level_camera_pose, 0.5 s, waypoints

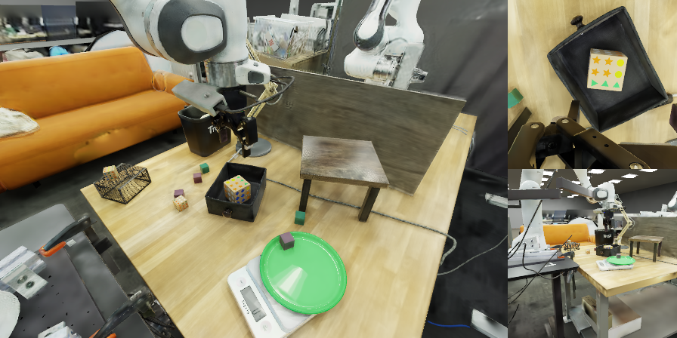R -54 298 489, 0 100 4, -67 -3 74, 88. Camera 476, -1 60 80, 100 1 0
R487575372500600504433497574088

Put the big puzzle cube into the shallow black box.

R484574369500600500434500575088
